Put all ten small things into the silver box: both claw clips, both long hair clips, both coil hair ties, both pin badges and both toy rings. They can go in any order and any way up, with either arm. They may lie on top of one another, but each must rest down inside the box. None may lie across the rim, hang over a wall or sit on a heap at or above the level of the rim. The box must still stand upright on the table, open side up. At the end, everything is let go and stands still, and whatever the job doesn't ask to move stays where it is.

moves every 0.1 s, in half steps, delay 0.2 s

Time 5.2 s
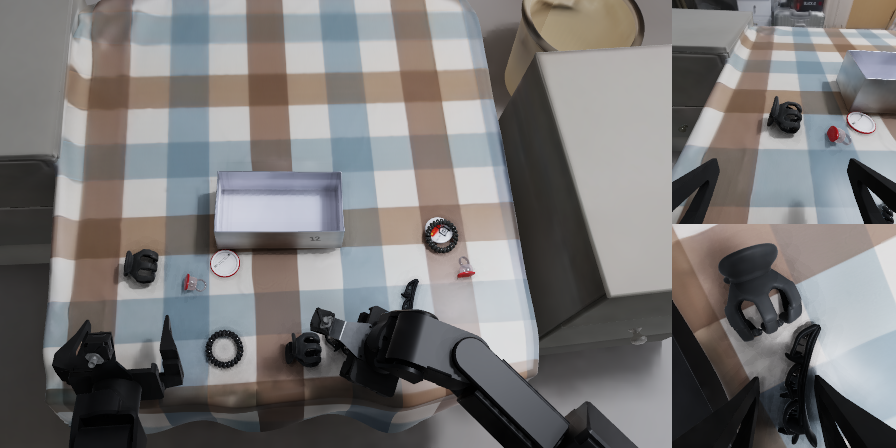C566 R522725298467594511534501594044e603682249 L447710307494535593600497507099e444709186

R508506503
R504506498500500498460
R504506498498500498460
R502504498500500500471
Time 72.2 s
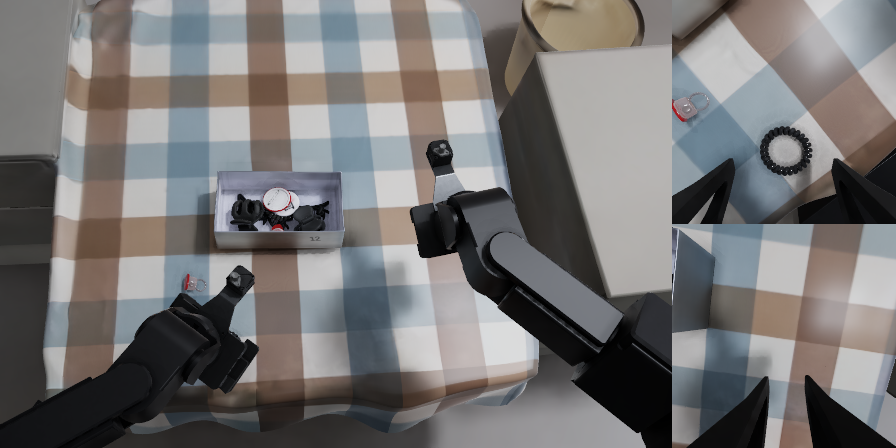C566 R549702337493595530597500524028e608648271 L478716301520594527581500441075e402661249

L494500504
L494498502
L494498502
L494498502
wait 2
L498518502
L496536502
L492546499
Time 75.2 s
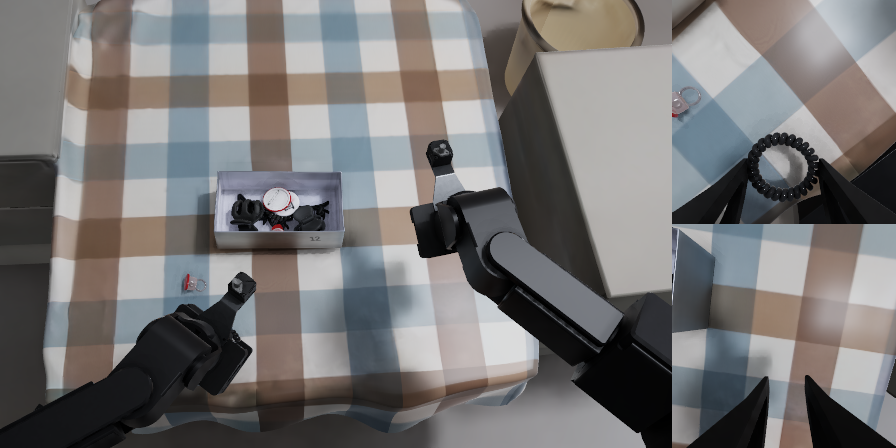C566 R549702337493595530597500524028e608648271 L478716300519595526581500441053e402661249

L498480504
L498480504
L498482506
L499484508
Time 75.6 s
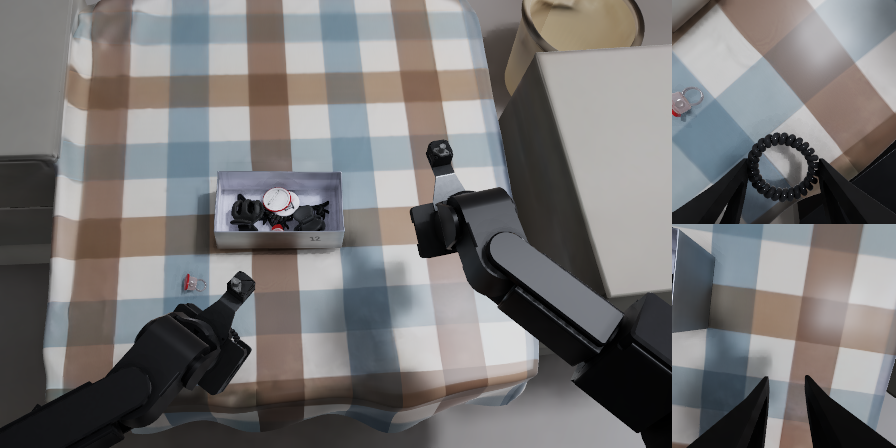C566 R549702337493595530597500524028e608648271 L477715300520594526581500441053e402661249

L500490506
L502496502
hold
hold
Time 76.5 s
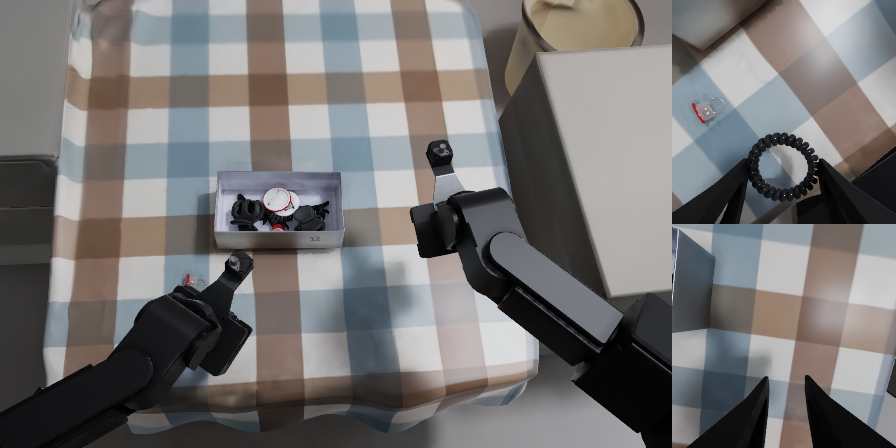C566 R549702337493595530597500524028e608648271 L480708309516595527585500448053e407658255

L537484625494466504490
L533504625490464503490e609458574
L531510624488462505490e622452569
L520512622491466511490
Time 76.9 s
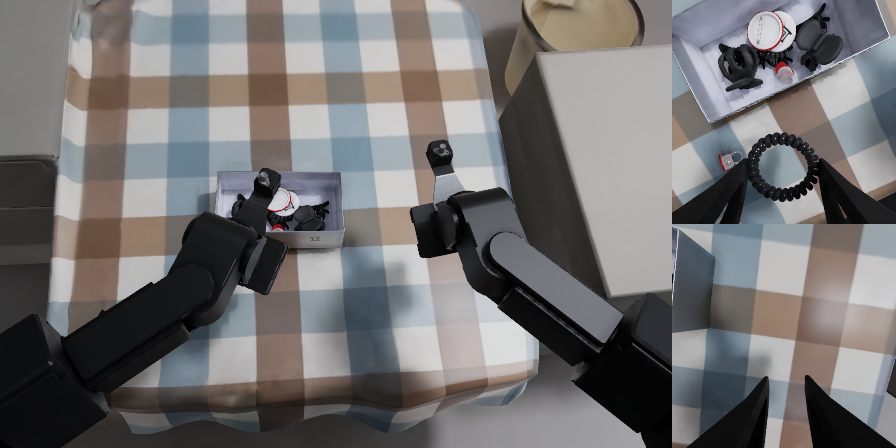C566 R549702337493595530597500524028e608648271 L490702331513596525594496466053e426652269

L523524608491466507490
L511550575490472503490
L500564554492478503490
L486566525492484505490
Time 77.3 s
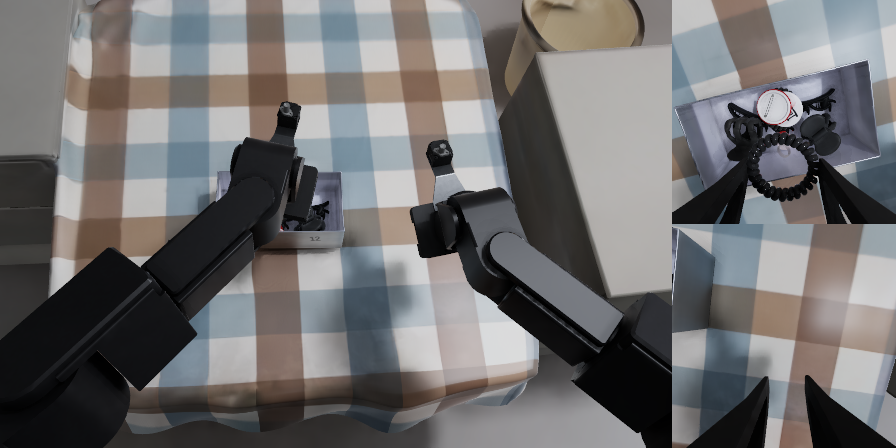C566 R549702337493595530597500524028e608648271 L497703352506597523598499482053e447645278

L482556505494490504490
L488534497496494502490
L493524491496496502490
L496516494
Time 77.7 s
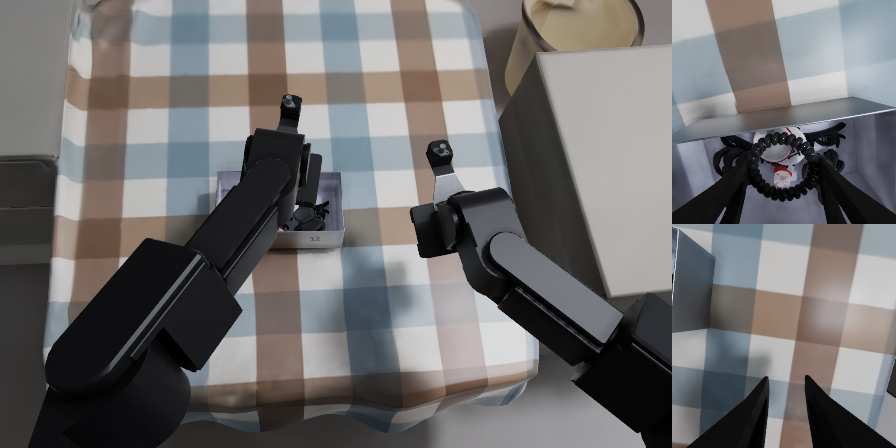C566 R549702337493595530597500524028e608648271 L496710356503597522599500488053e458644280

L501516492
L501516492496498500514
L501516492496500500510
L501516492496500500509
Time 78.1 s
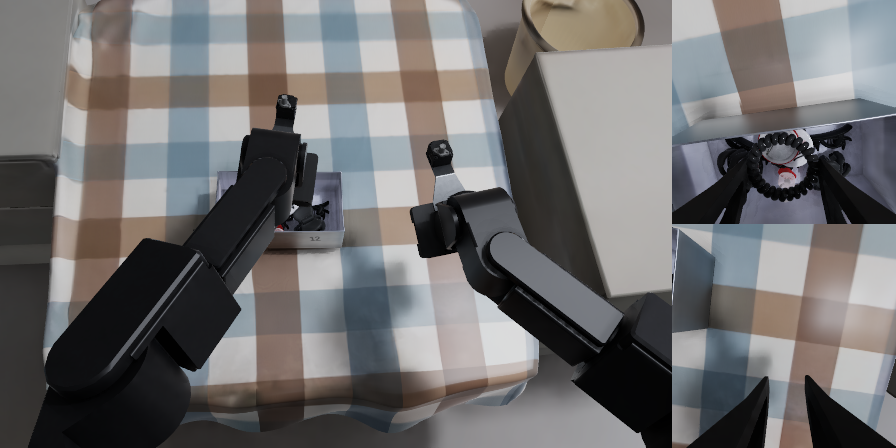C566 R549702337493595530597500524028e608648271 L495711356502597522599500489053e458644280

L503514492
L504512494
L502508496
hold
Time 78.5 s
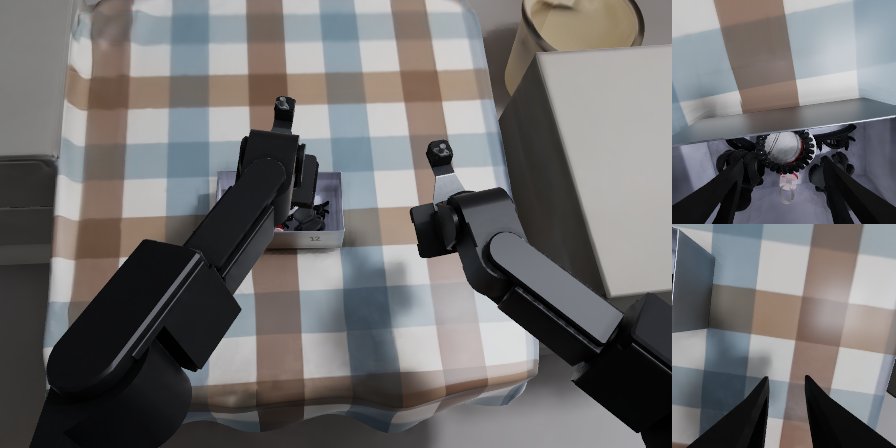C566 R549702337493595530597500524028e608648271 L495712355502598521599500489061e458645280

hold
hold
L498470498
L496438498
L481432485510504499490
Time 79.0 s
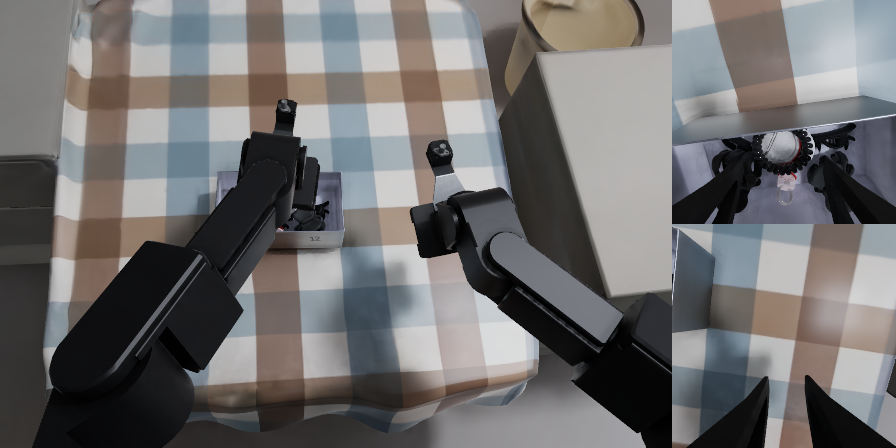C566 R549702337493595530597500524028e608648271 L495712354502598519600500490061e455645279

L458440471514502501490
L426462441516506501494
L418490410516508501500
L417516390514510499500
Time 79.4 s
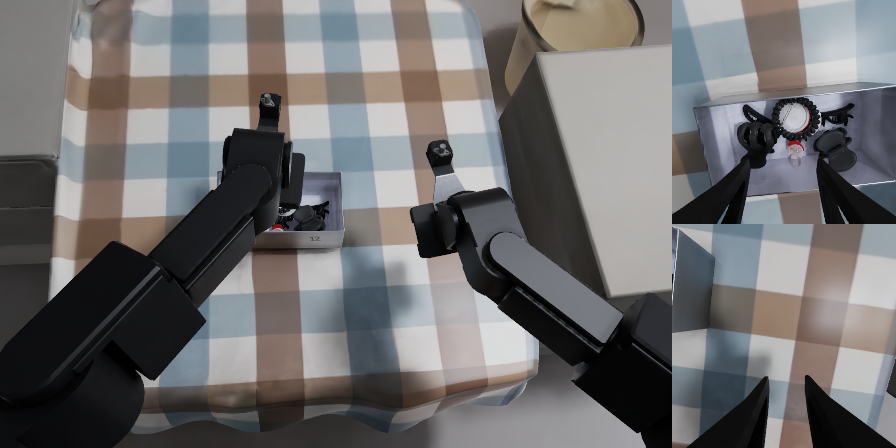C566 R549702337493595530597500524028e608648271 L487702349502597524600499493051e439647275

L419520390516510499500
L438526412514508499500
L455534429510508499500e428522441
L479532462508504501500e466516468
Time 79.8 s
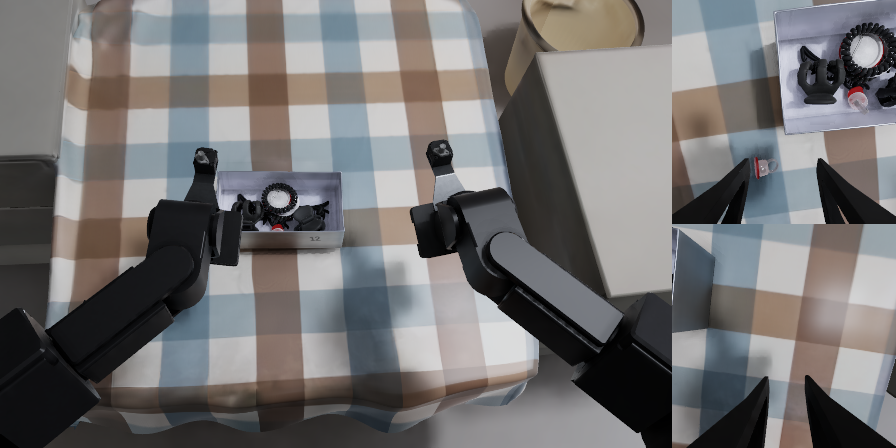C566 R549702337493595530597500524028e608648271 L468708329503595531600500492051e416654264

L496532478
L501524490
L501512492
hold
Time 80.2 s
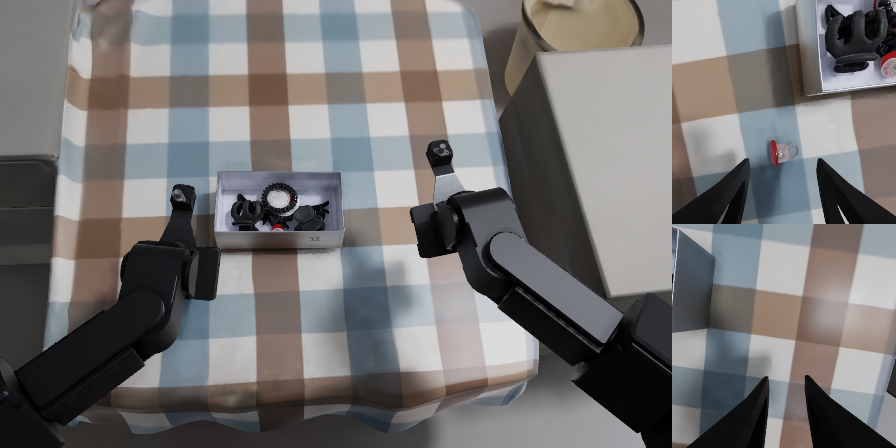C566 R549702337493595530597500524028e608648271 L466714325504594534600499491051e410658258

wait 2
L502526500
L502550500
L498562496
L496556494
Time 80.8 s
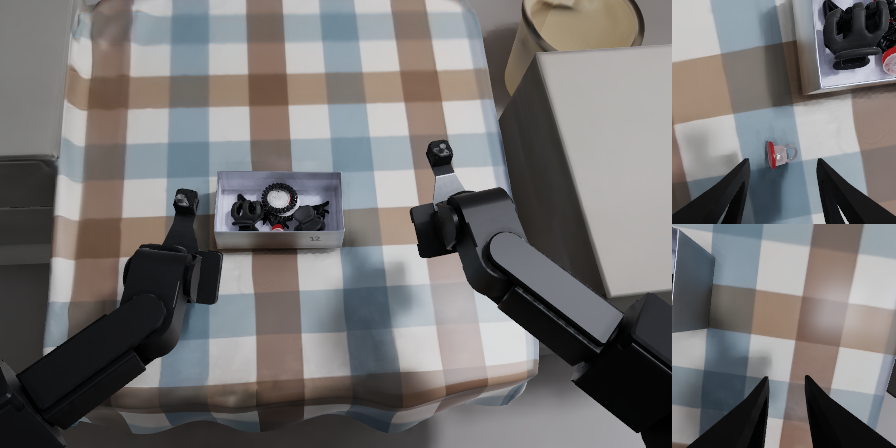C566 R549702337493595530597500524028e608648271 L466717326504593536599499489051e410660257

L496532500
L498518500
L500510500
L500508498
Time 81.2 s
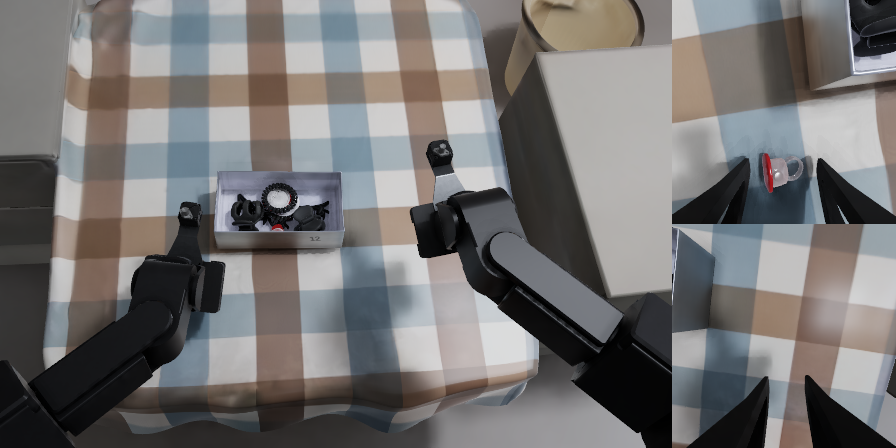C566 R549702337493595530597500524028e608648271 L466724325504594535600500490051e412663256

L500508498500500502460
L500508498498500500460
L500508498498500500462
L498506500500500502470
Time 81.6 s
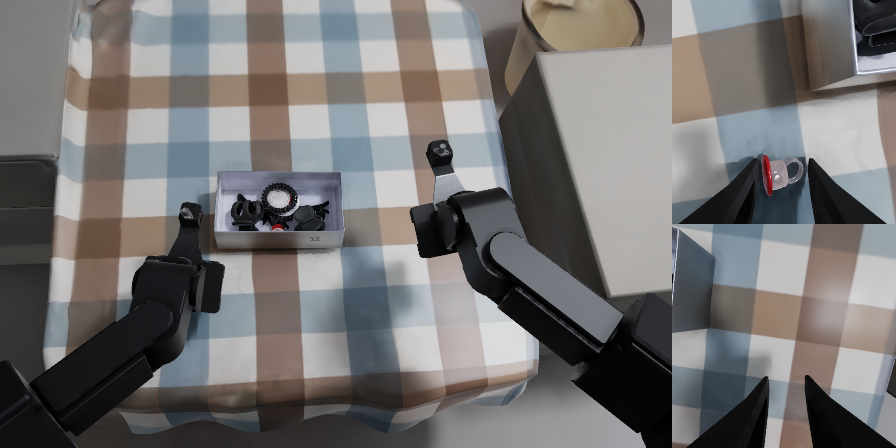C566 R549702337493595530597500524028e608648271 L466724325504594535599500490030e412663256

L498486498500500502470
L500468498498500500470
L500436500
L504406506
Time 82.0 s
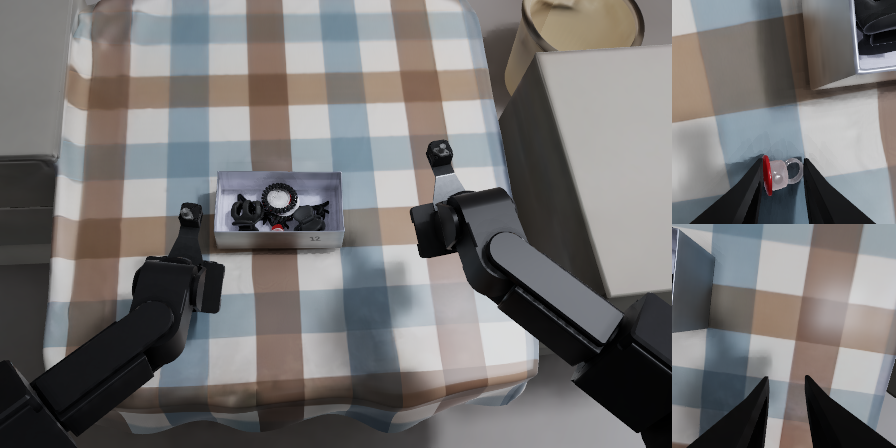C566 R549702337493595530597500524028e608648271 L466724324503595532600500491030e412662257

L499416518510504501490
L499448518510504501490e490484501
L498480506e496500496
L502486502
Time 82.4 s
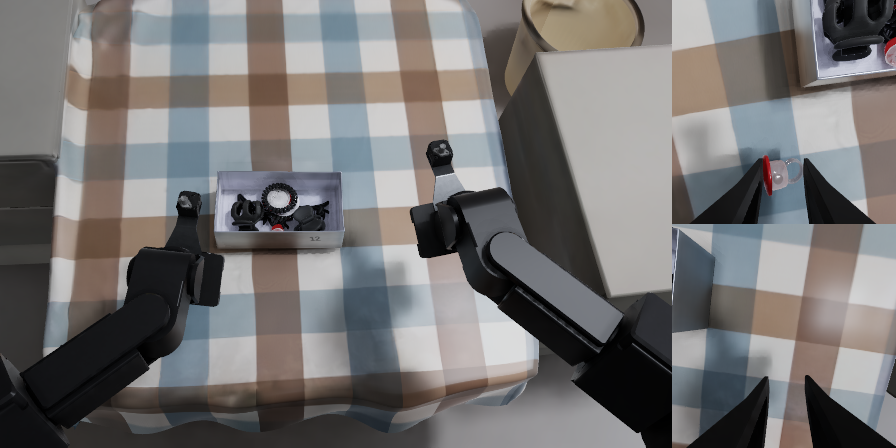C566 R549702337493595530597500524028e608648271 L466714325502594533599501490030e411659258

L500490502
L500490502
L502490502
L500492500
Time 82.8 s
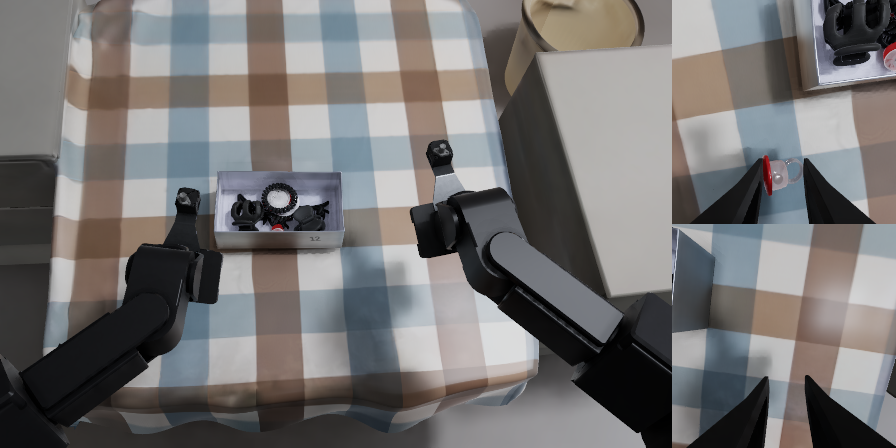C566 R549702337493595530597500524028e608648271 L466713325503594533599501490030e410659258

L498496500
hold
L496500502
hold
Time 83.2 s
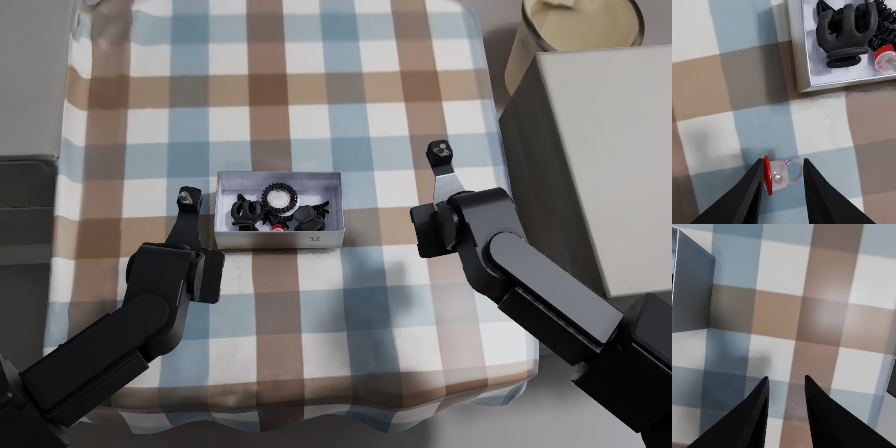C566 R549702337493595530597500524028e608648271 L467712325503594534599500489030e410659258

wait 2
L504468506
L509438511
L541426547
L567426581506502498490
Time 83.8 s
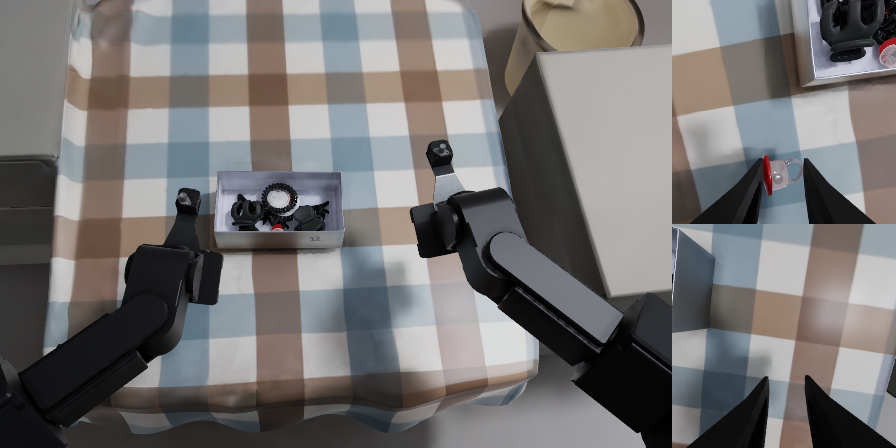C566 R549702337493595530597500524028e608648271 L467711323503595530599500490030e413657260

L597462599
L605486603498500500490
L589506600494496502490e634462567
L575510601496494502490
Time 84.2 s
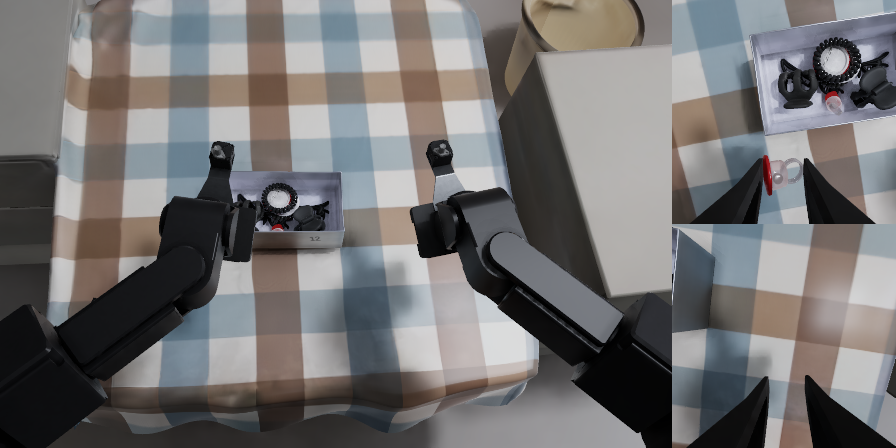C566 R549702337493595530597500524028e608648271 L483702339505594533599499487030e426651270

L545536577498492504490
L527562550496492504490
L504564522494494502490
L487556509494492502490
